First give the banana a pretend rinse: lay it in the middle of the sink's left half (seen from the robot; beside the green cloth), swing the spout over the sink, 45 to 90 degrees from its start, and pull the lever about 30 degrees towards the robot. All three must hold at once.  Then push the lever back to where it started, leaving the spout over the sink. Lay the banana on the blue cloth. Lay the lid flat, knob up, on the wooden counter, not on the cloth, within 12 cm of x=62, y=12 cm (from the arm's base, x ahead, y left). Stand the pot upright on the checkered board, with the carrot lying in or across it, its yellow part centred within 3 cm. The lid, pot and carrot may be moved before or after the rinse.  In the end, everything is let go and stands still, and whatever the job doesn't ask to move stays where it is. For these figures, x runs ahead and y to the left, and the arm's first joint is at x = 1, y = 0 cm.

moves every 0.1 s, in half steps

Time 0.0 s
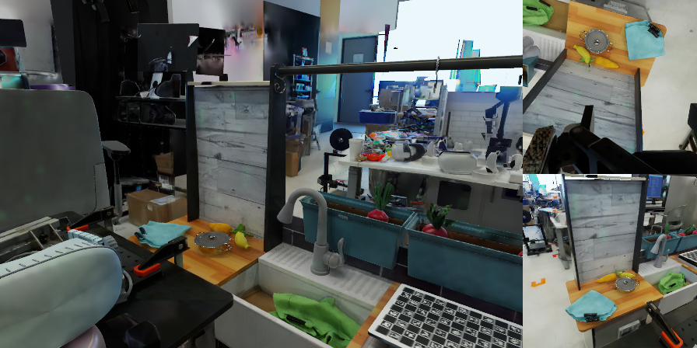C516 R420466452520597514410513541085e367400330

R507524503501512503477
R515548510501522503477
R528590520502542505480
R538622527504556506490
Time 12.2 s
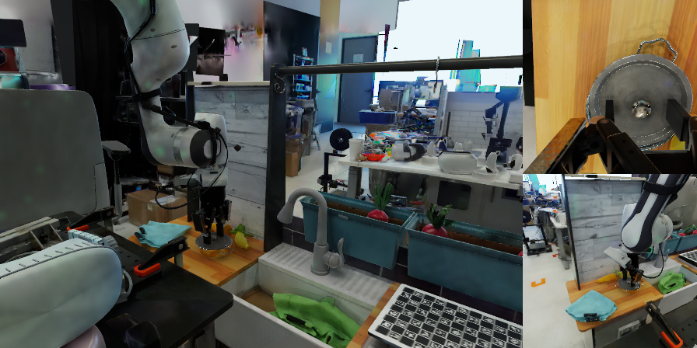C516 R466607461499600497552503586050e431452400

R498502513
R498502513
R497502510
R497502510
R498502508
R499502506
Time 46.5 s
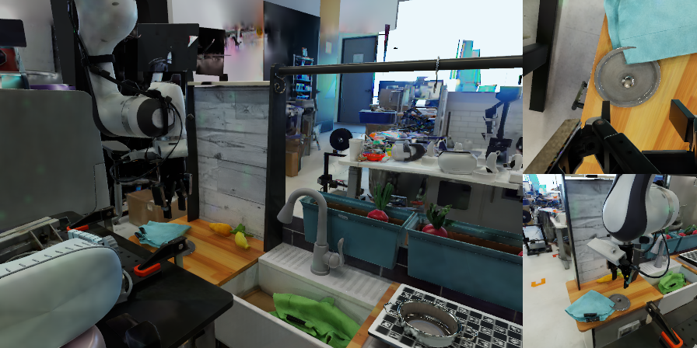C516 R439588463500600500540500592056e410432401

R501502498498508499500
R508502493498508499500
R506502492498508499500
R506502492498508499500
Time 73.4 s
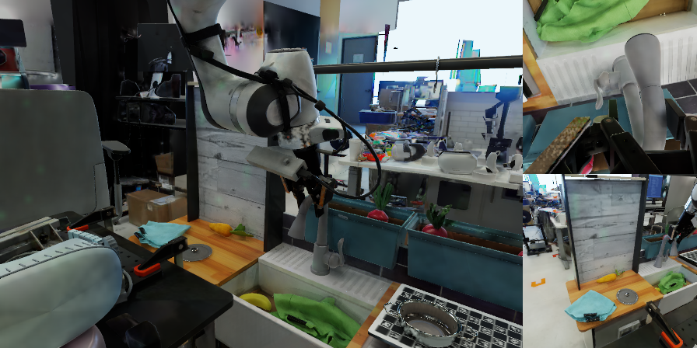C516 R528569423520595523435496576044e448434356

R511498505
R507500503
hold
hold
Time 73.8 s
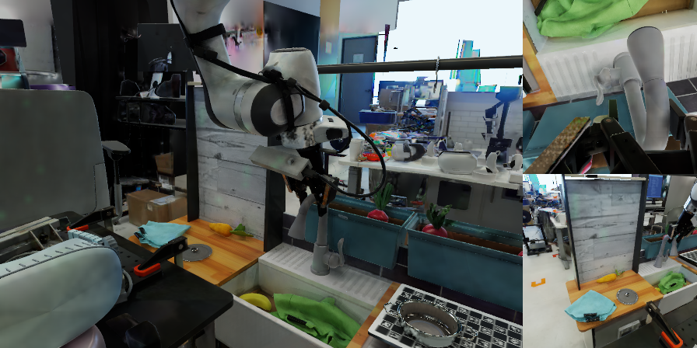C516 R530569423520595523434496575044e448435356

hold
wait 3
R485478495
R469458490
R481424480502500501500
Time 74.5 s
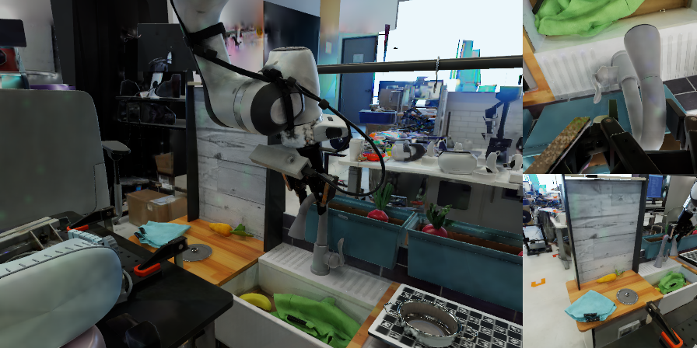C516 R529568424520595524433495574044e448434354

R496396467504500502500
R538418454523492509500
R570452447540486515500
R596500439554482517500
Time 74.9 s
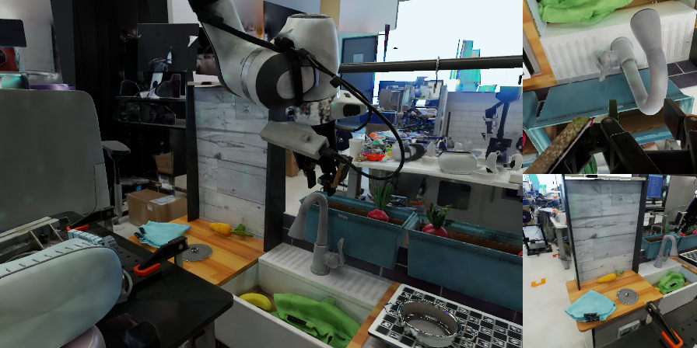C516 R534556418514593534430486570044e448433342

R617536441564482519500
R600596481555488515500
R577640524541494511500
R542662574526498506500
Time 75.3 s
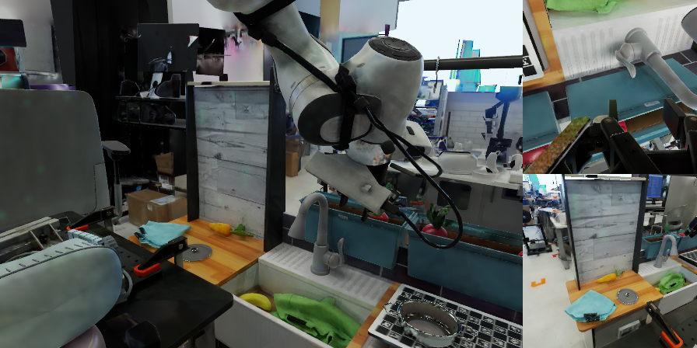C516 R547563407506585552427468561044e455450323

R519660609515498505500
R512630610508500502500
R516604592
R515574565
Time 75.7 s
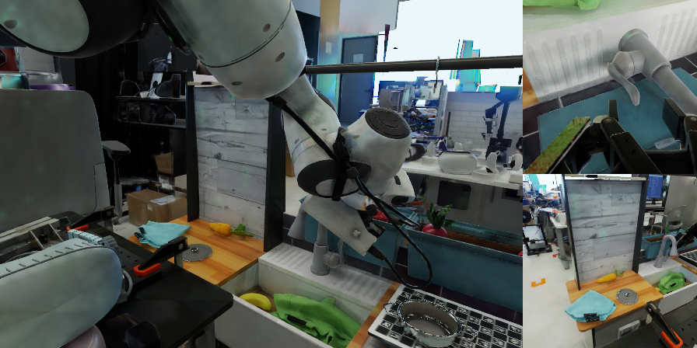C516 R547585422502581559428460557044e462471331

R512556544498504495500
R508540526498504495500
R503530517
R504522511
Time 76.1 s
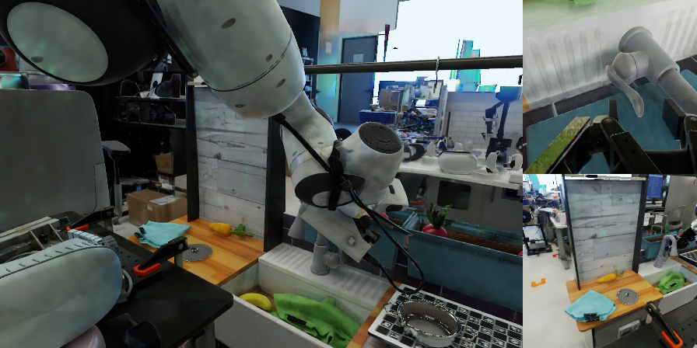C516 R547590426502580559428460557044e463476334

R503516508
R504514506
R504512506
R503514508
R503514508
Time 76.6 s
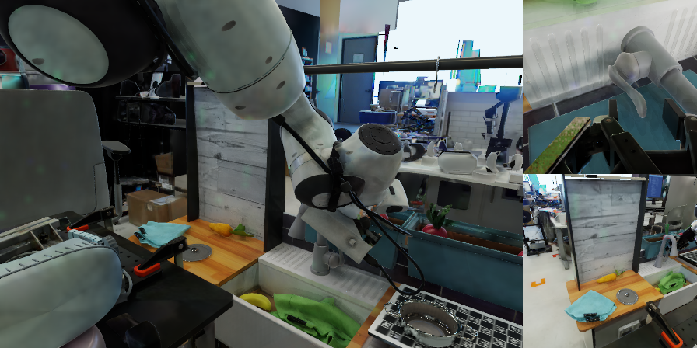C516 R548590426503581559428461557044e463476335

R500512509
R501508507
hold
hold
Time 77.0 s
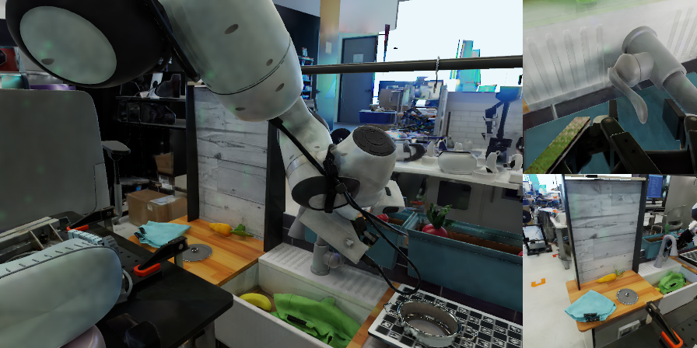C516 R548592428505581558428463558044e463477337

R500498496
R500498496
R497498496
R496496498
R496496498
R496496498
R496496498
R496496498
R496496498
R496496498
R496498500
R496498500
